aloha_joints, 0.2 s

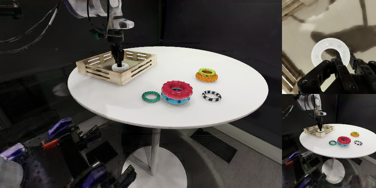R joints 20 23 7 -118 -7 142 48, 529 271 23, 0 1 -100, 25 97 1, 23. Camera 163 -321 262, 56 65 -52, 75 -67 -2
[0.357, 0.402, 0.117, -2.067, -0.123, 2.472, 0.829, 0.26]

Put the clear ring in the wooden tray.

[0.358, 0.409, 0.117, -2.065, -0.124, 2.474, 0.829, 0.05]
